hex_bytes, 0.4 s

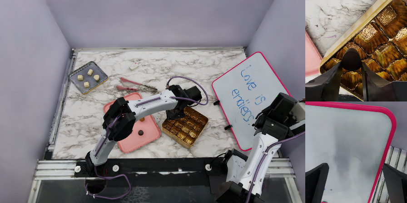R 532 734 319, 82 50 29, 33 0 -94, 88. L 101 871 409, -5 94 33, 99 0 16, 30. Camera 953, 0 87 50, 100 0 0

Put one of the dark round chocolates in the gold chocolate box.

8008008008008008000007FA7FC80780A7FD800C82
